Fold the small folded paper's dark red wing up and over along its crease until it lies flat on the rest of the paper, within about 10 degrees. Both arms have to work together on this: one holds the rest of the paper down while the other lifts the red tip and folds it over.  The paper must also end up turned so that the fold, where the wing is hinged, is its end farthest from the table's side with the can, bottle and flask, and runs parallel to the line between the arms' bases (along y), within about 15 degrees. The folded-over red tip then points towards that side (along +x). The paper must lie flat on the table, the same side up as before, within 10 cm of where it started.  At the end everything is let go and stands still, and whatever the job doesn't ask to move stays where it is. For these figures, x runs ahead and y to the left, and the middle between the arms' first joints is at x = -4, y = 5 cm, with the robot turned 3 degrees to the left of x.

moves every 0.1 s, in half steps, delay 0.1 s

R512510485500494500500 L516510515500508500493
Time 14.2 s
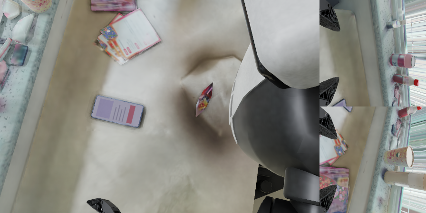C578 R487674381420558490488500599093e603663350 L453674222427558538545498589093e572665208

R523522470500488500500 L534522528500514500494
R534534460497484499491 L550534537499518498484
R540536458497484499491e573466484 L554536542499520498487
R538534465497486499493e571462497 L550532539501520497490e559466476
R541536466499486498491 L550534539501520497485e557460464
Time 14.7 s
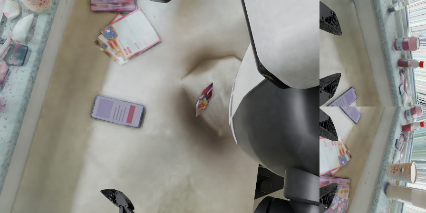C578 R493679372420557480475500597086e613659345 L462679231433557548557499582078e583661208

R539536462499484498493 L552536532497520497488
R537534461497486499495e556458507 L550534533499518496491
R534532460497486499492e558452519 L550532539499518498486
R542538457499482498494 L554534542499520498488e539452454
R537534461499484498495 L550534539499520498491e529452445
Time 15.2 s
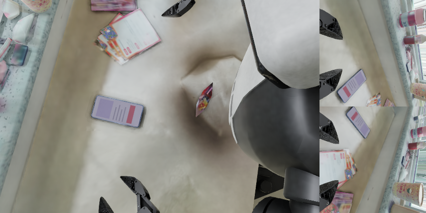C578 R501686362423556468462500592076e627649346 L473685240442557558570499571060e594652203

R539534460499486496492e539456524 L553536534497522497486
R537532457499484498494e542450538 L556534541499522498488
R539534460499484498495 L550530539499518498491
R536534459497484499492 L552534538501518496486e504466458
R539534456497482499494e521464533 L554534542499522498488e497466452
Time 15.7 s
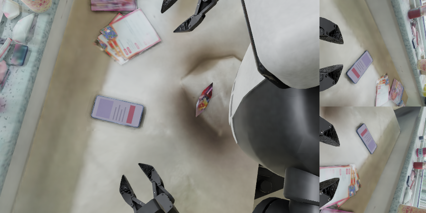C578 R510693352428556458449500586066e635639350 L485692250453557567582500558042e600644194

R537532461497484499495e519462540 L552534536499522498491
R539534460499484498492 L550532539499520498486
R537534457499484498494 L556534541499520498488
R534530460499484498495 L551530541501520497491
R534530460497484499493e503484525 L550532537499520498486
